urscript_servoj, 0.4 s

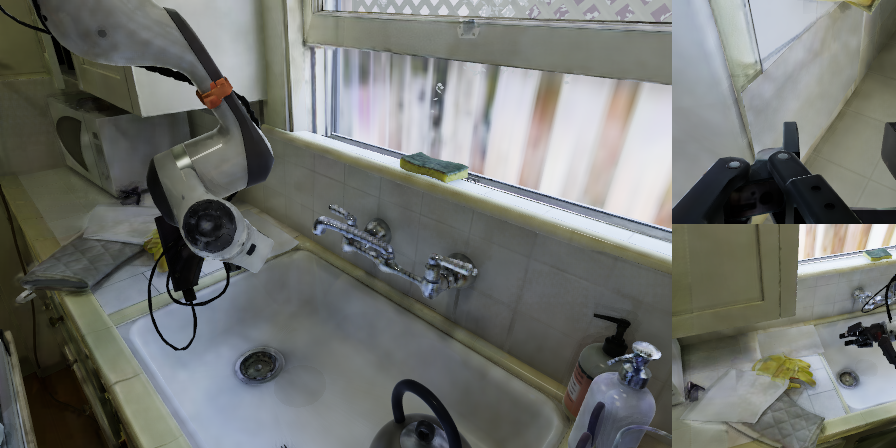R joints 16 16 -12 -145 111 128 -79, 482 175 119, 39 75 -54, 11 55 83, 50. Camera 169 -542 554, 58 67 -47, 76 -65 1
servoj([0.2826, 0.2833, -0.2057, -2.5227, 1.9373, 2.2366, -1.3758])
rq_move(110)

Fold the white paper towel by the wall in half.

servoj([0.1539, 0.7972, -0.1734, -2.1632, 2.0973, 1.8489, -1.5454])
